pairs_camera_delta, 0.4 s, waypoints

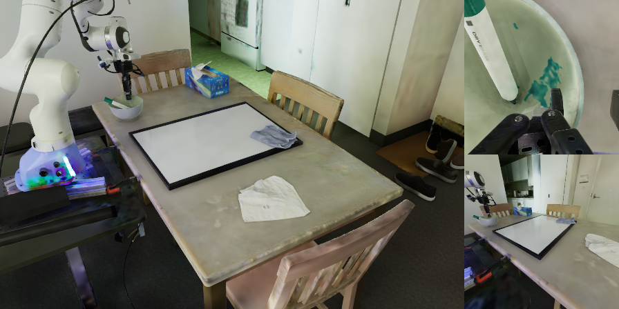R -480 -271 1787, 4 93 37, -17 -36 92, 42. Camera 822, 0 -84 -55

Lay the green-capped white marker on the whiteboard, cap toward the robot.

position x=-2 y=-46 z=-66 rotation rx=+3.8 ry=-4.8 rz=+9.1 grip=+1
